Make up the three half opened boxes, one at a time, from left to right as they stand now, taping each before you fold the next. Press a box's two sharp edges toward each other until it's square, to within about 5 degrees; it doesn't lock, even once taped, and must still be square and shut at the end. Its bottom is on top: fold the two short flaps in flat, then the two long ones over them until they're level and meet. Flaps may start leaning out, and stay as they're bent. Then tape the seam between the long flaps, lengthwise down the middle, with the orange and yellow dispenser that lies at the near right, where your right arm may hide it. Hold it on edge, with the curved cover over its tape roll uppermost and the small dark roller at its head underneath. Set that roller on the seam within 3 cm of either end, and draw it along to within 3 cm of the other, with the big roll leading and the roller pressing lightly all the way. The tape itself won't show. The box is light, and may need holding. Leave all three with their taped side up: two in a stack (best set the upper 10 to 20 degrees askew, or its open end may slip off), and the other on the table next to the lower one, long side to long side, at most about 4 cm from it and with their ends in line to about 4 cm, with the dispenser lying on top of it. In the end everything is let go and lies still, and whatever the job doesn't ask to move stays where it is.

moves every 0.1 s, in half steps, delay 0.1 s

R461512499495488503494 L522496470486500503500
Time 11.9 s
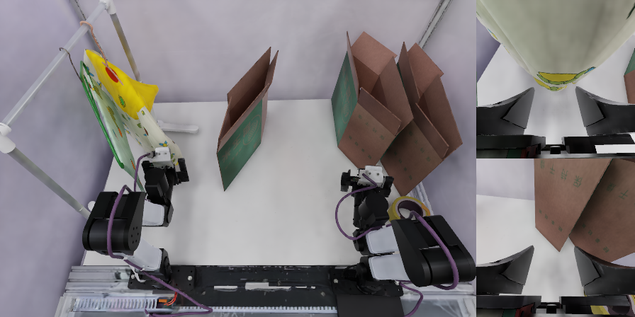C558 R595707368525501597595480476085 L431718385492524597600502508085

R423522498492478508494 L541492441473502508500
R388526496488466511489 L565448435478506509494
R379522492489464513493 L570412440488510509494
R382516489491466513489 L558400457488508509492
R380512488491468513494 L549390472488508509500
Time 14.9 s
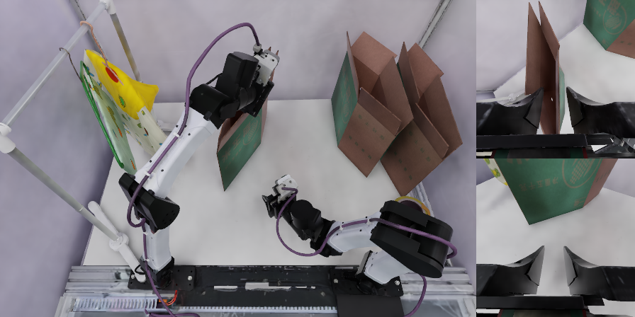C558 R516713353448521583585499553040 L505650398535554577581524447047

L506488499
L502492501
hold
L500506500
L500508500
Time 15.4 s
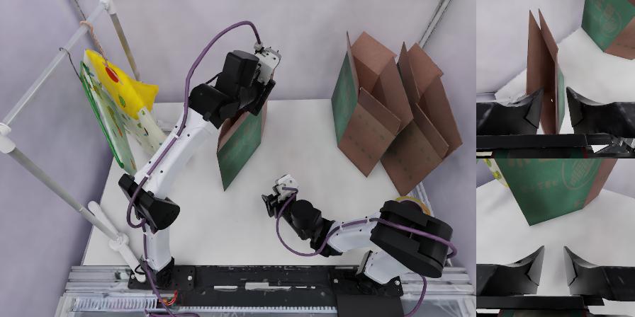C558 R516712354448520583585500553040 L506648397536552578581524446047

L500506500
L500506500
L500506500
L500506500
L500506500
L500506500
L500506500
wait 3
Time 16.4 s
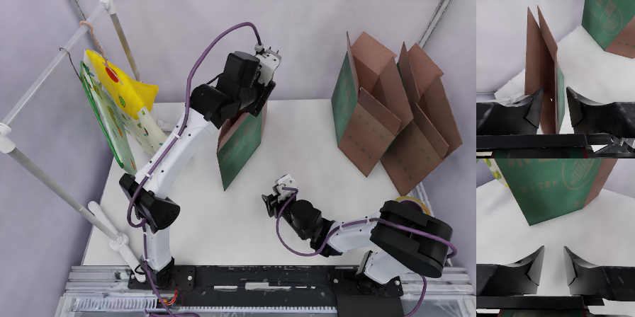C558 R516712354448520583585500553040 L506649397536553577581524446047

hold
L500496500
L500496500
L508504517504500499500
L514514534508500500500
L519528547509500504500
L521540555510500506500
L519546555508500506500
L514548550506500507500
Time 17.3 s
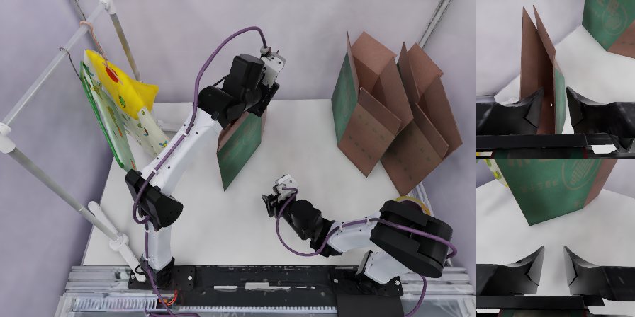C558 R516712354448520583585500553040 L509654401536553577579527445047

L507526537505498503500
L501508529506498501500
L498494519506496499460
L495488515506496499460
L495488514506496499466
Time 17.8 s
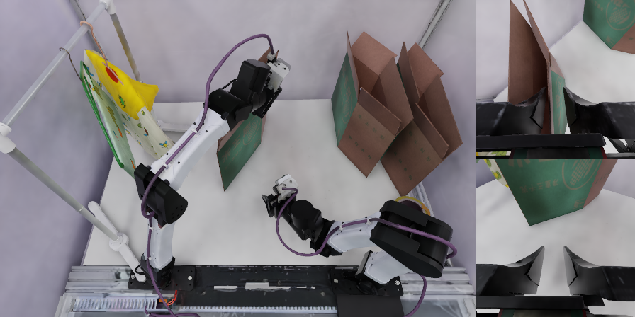C558 R516712354448520583585500553040 L512660405535554577578529444020

L491490514506496499495
L495492512
L496492509
L498492509
L495500503500498500499
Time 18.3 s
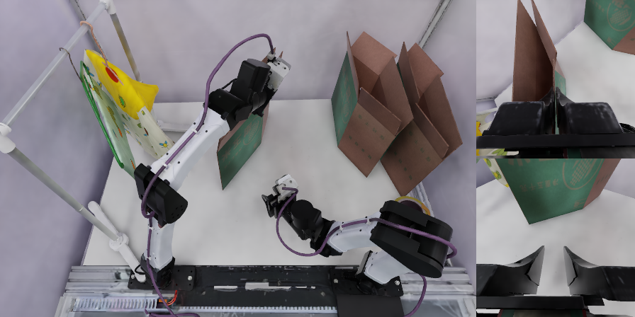C558 R516712354448520583585500553040 L512660406535553577578530445002

L493506496497500503499
L493494496494500501499
L490482494492500500499
L489466486488500495499
L487454472485500489499
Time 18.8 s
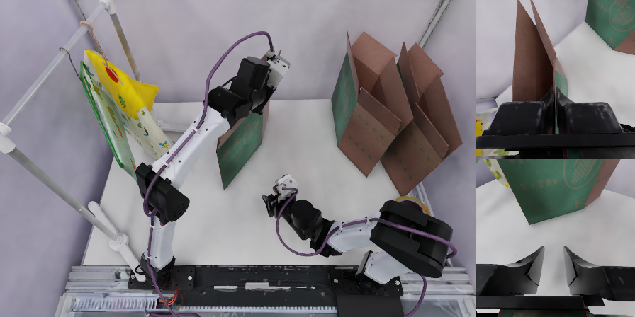C558 R516712354448520583585500553040 L511658408534553578578530446002

L490440459488500482499
L495430454491500478499
L497454462490500482499
L499478469489500488499
L499500478488502495499
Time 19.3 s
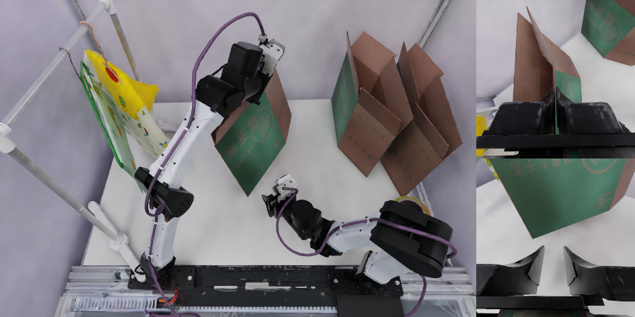C558 R516712354448520583585500553040 L510646404538550578581522446002

L500514482487502497499
L500510484491502498499
L499500486493500496499
L499496488
L497494488
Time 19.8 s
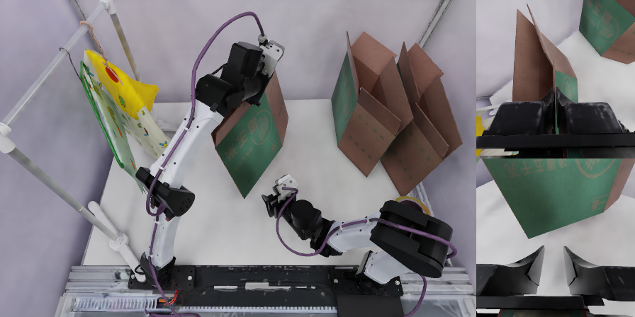C558 R516712354448520583585500553040 L510648403539553575581519445002

L498492492
L499490496
L498490499
L498490499
L498490499
L498490499
L498490499
L498490499
L498490499
L498490499
L498492499
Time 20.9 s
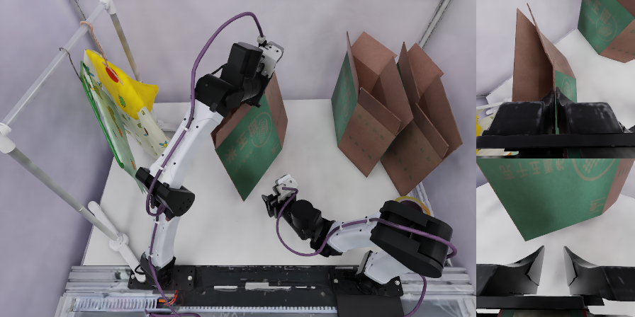C558 R516712354448520583585500553040 L510649402539554574581517444002

L498494500
hold
L503504503
L503506503
L503506503
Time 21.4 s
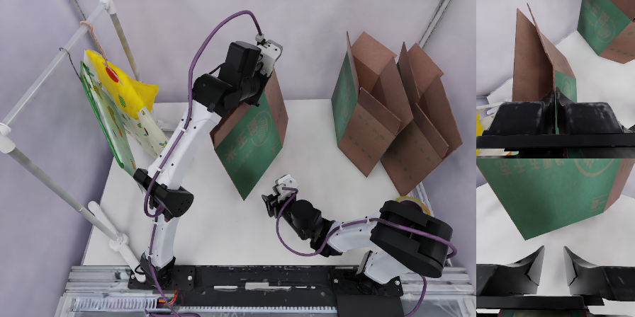C558 R516712354448520583585500553040 L509647401540553575581517445002

L503506503
L520504479502522500499
L535502457504542499499
L540502433504554499499
L539480421507558496499
L538472419509558494499
L538480419507558494499
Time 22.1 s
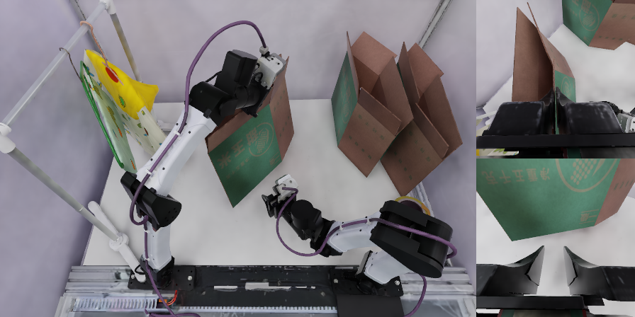C558 R516712354448520583585500553040 L512650393553556564569517429002

L540494418503558497499
L544506416502560500499
L546508415502558500499
L545506413501558498499
L541502412503552497499
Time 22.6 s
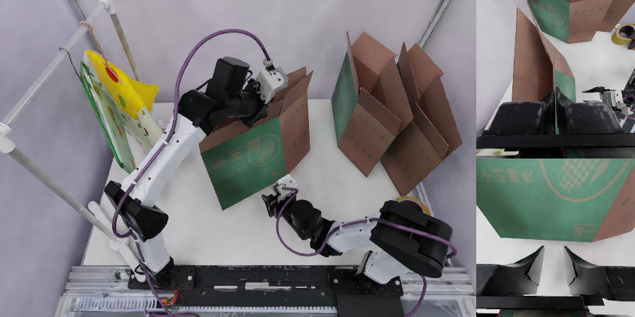C558 R516712354448520583585500553040 L515650381570554547546517413002

L539498413503546495499
L536504409503538497499
L534506408501532498499
L529512413501526498499
L525514422500520498499
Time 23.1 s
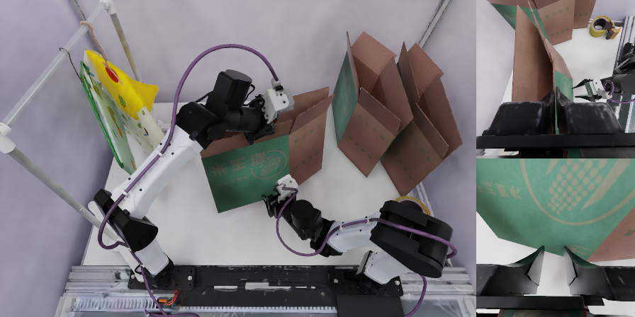C558 R516712354448520583585499553040 L520651365579553531526518405002

L521522433498516499499
L519526442496514501499
L515522459496510501499
L513516476496506501499
L511510487
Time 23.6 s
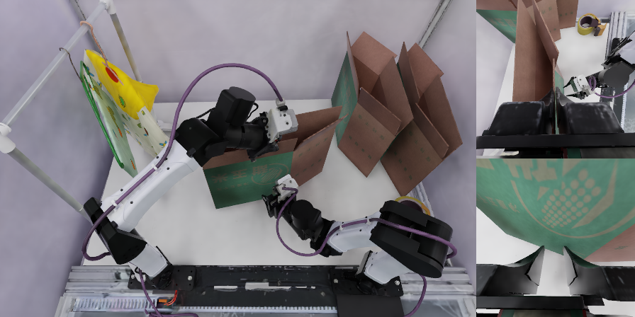C558 R516713354448520583585499553040 L521653356581553526520518404002

L510508489
L509508487
L509508487
L508508490
L506506492
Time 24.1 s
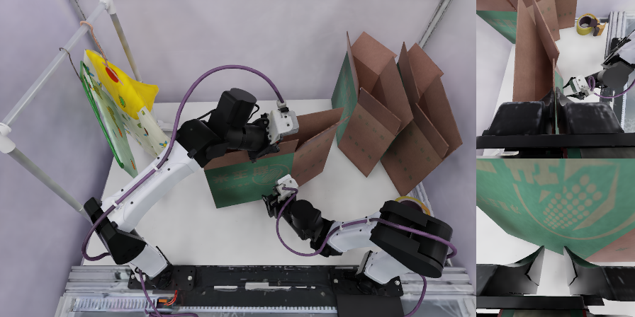C558 R516713354448520583585499553040 L522654355581553526519518403002

L503504497
L501504498
hold
hold
hold
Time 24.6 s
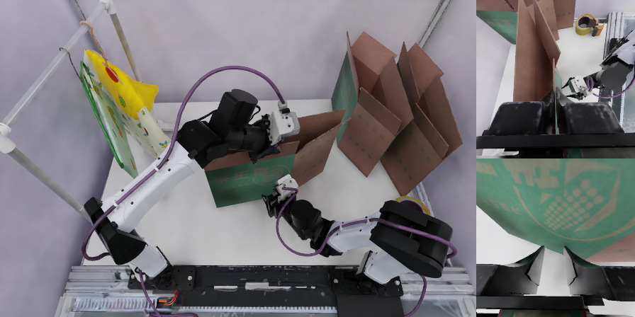C558 R516713354448520583585499553040 L522654355581553525519517403002

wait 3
L502508501502502500499
L505514503
L502522501
L500522498502500500499
L498510499
L498494499
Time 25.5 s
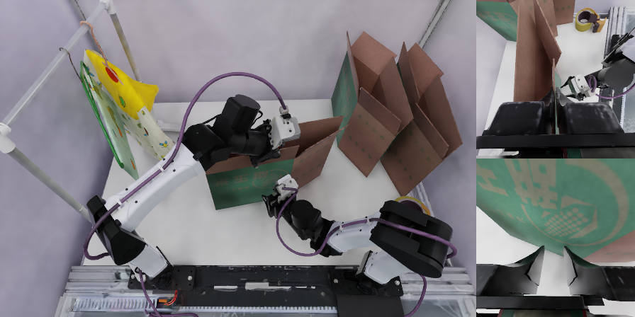C558 R516713354448520583585499553040 L523660355580555524519515403002

L498490500503500497519
L500490502503500497519
L500492500503500497517
L498494499
L495498497
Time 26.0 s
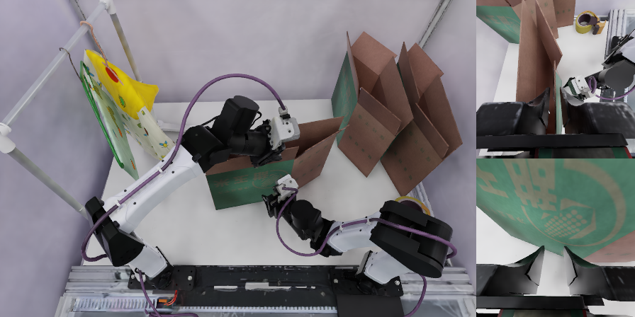C558 R516713354448520583585499553040 L523659355581553525519517403020

L496502499
L496504499
L492514494496502507520
L487522487492504510520
R503500497 L474500486492504510515
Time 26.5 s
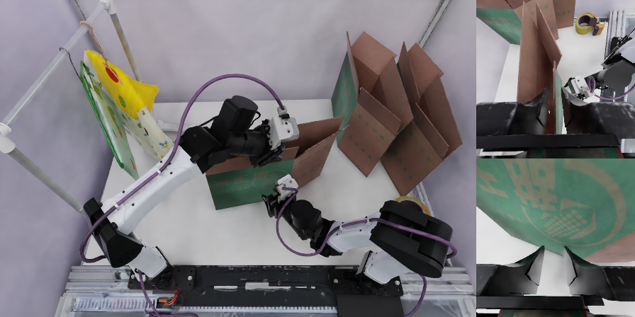C558 R516713354448520583585499553040 L523658355581552525519517403032

R508500492 L463474484492504508500
R519522483493500489500 L461438493496498501500
R529542477487500479500 L463408501501494494500
R564546468483500471500 L428412507500480490500
R596552461478502466500 L394426505495468487500
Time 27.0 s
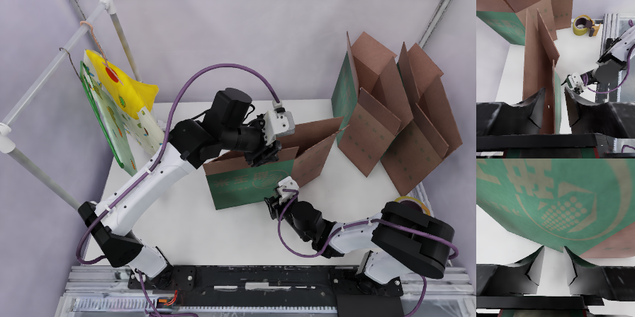C558 R518716352449525582585497553040 L519649353582552525519516403039

R622542477478504470500 L362442506492454483500
R628534500477508475500 L351446507491448481500
R632530534483512479500 L350470517491442481500
R629530549484514483500 L356494534490436482500
R628522562492516485500 L359530548486432485500
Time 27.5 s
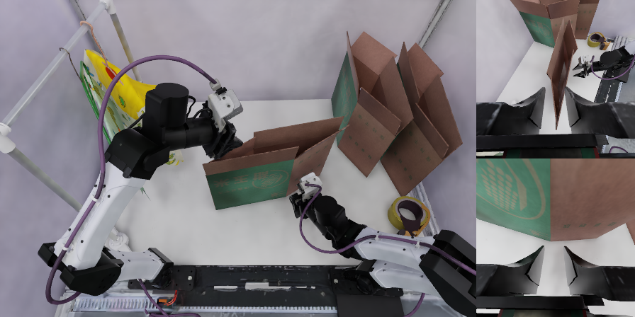C558 R542717355462535586590492543040 L493635354578539548547513413039

R621506568502514489500 L362540560490428484500
R607486569516508496500 L369554562492428483500
R596470574525502502500 L373564561494428483500
R582476577525492510500 L386578556493430481500
R574486577523484519500 L393588552493432481500
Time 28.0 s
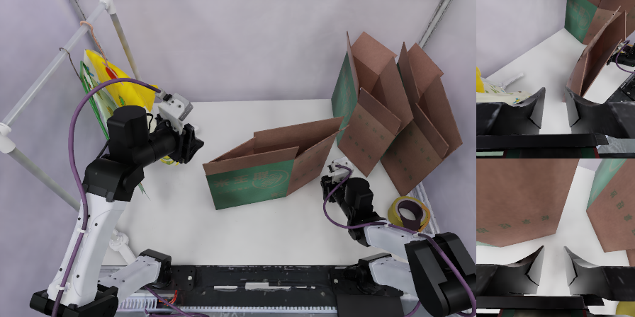C558 R570719369481536591596489524040 L467646360555538574580502440039

R537500586514468532500 L406602547493436479500
R502494602513454544500 L413608541493438479500
R460474616517444547500 L428614534492440477500
R439470613518440549500 L439616529494442477500
R437476589516448539500 L454618523494446475500
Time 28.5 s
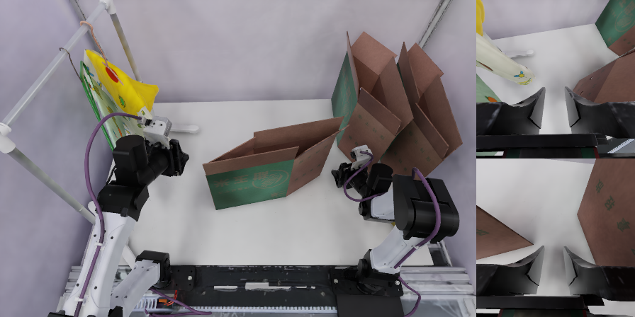C558 R580728385466532588594508533040 L453671364532542585595488471039

R446484568512456532500 L461618518494448475500
R465500535505470521500 L477614514495450472500
R477514516501480514500 L486612510497452470500
R486508503500488510500 L508604506500456467500
R493500504501492506500 L520598506504458464500
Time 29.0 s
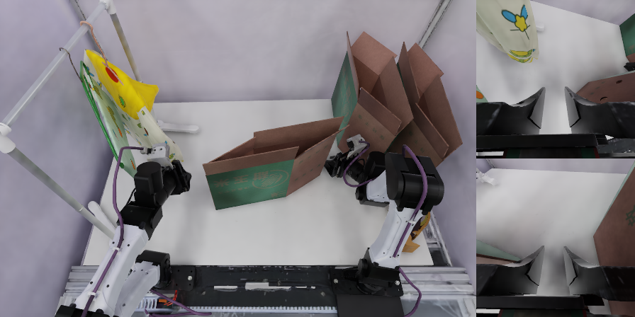C558 R573731395446523581584521550040 L449699362516548586596473497039

R496486507505494505500 L535606492497468472500
R498484509505494503500 L544620479491476478500
R498484507505494503500 L530590489494482485500
R498488507503494503500 L515556503500482490500
R499490506503496503500 L495528515505482495500
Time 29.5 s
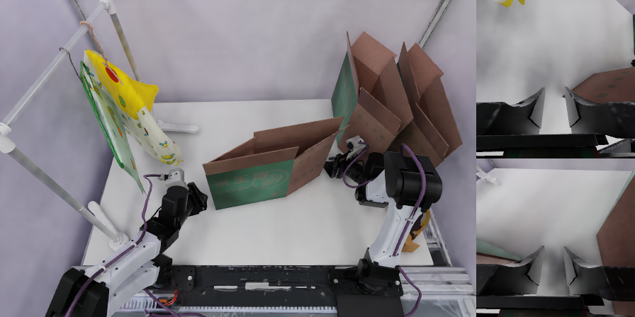C558 R572731395444522580583522552040 L459725354516555582592462508039

R499492504 L489520515506484499500
L486522510502488501500
L485518506501490504500
L488502509503492503500
L488498511503492503500
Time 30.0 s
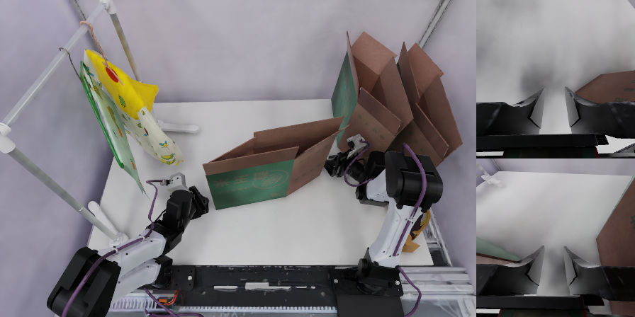C558 R572730395442521579581522553040 L459729355514554583591459512039

L487502507501492504500
L487504505501492504500
L489502505501494504500
L491502504
L494502501
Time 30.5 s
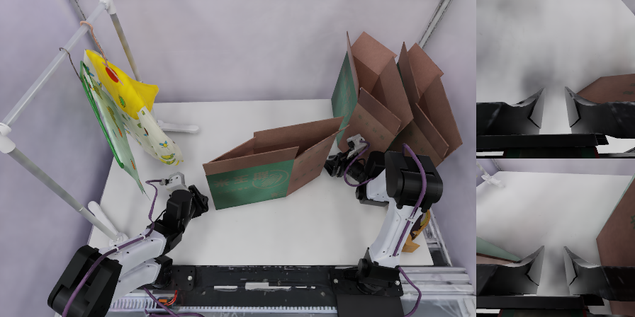C558 R572730395442521579581523553040 L458729356511554584591460513039

L496502501
hold
hold
hold
R491502498500498500500 L510502498500496500500
R481502496500496500500 L518504498500492500500
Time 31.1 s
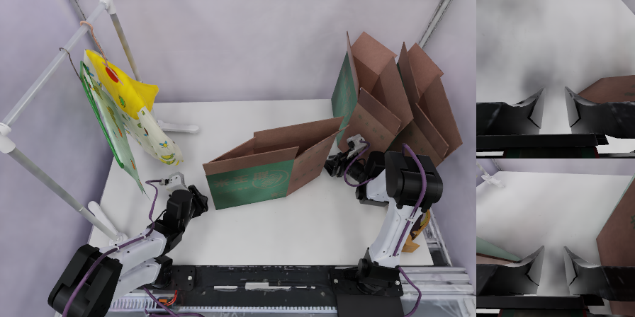C558 R572730395442520579581522554040 L457729356510554584591461514039

R470502495 L527506494496492501500
R465502492500494500500 L534504494495494503500
R457502485498494500500 L532480503500492500500
R456504480498494500500 L529466510503490497500
R454504480496494499500 L517466504503488497500
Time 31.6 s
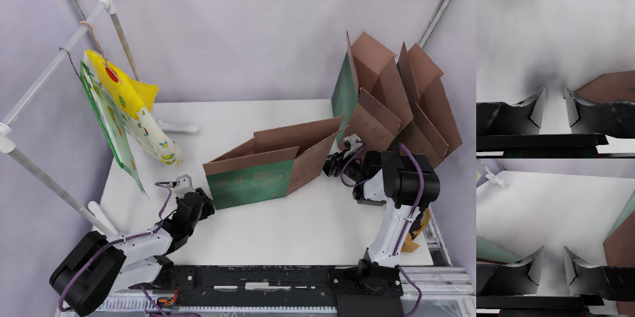C558 R568729395440520578580522556040 L463731354508556583592463515039

R452504481496494499500 L509474496503486497500
R442504479494490501500 L515474494504488493500
R432504475494486501500 L521474495504490491500
R428504472494484501500 L526476498505492488500
R425504469493482504500 L531478499505492488500
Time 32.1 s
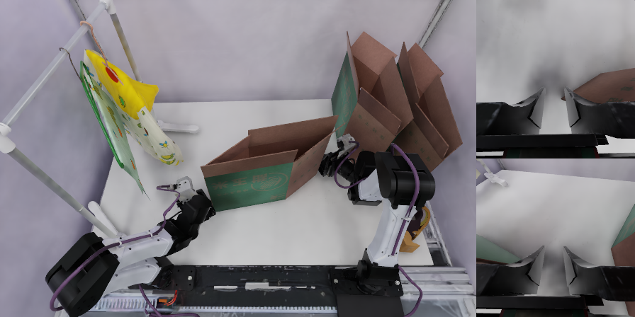C558 R562729396440520577580519557039 L462730352500555583591466523039

R429504468493482504500 L533480498505494488500
R437504470493486504500 L527482500504492489500
R444504472492488502500 L520486499502490491500
R451504475492490502500 L515488501501490494500
R457502475492492502500 L515488501501490496500
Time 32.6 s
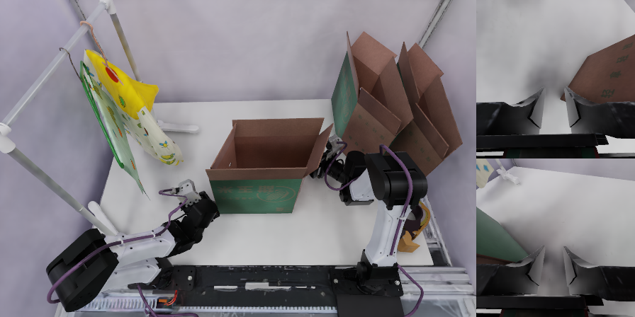C558 R551729393433519572574520564039 L466729350500554584589463524039

R466502477492494502500 L513488501501494498500
R468502479494494501500 L512490499
R468502479494494501500 L512490499
R468500479494492501500 L512490499
R470500478494492499500 L514492499
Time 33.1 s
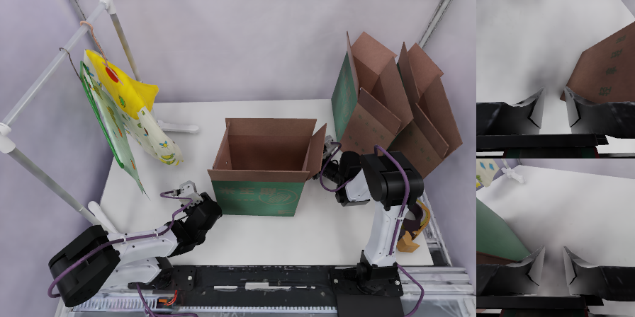C558 R547729392432519570573521565039 L467729350498554584589462526039

R475500481494494499500 L513492501
R481500482496496499500 L511492502
R484500483496496501500 L509492502
R484500483496496501500 L509490502
R486500485496496501500 L509490502
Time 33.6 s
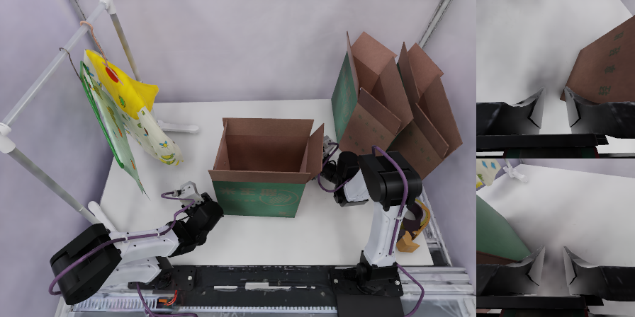C558 R546729392431520569572521566039 L467729349498553585589462526039

R486500485496496501500 L509492502
R488500484 L506494501
R493500487
R496498491
R499498496
